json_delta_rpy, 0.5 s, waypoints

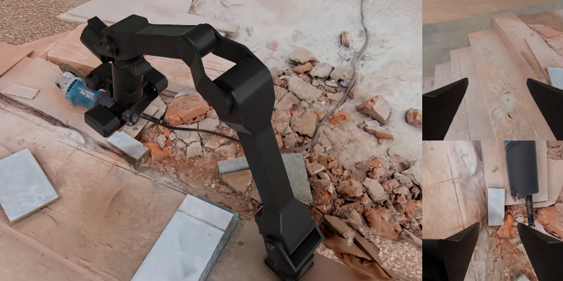R 437 -269 65, 21 4 -98, 20 -98 1, 56. L 357 311 283, 78 2 -62, 2 -100 -1, 86. Camera -123 -7 696, 48 -43 -77, -67 -74 0

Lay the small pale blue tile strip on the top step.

{"right": {"position": {"x": 10.4, "y": 4.0, "z": -40.0}, "rotation": {"roll": -0.1, "pitch": 0.6, "yaw": 0.2}, "grip": 0.66}, "left": {"position": {"x": 0.0, "y": 0.0, "z": 0.2}}}
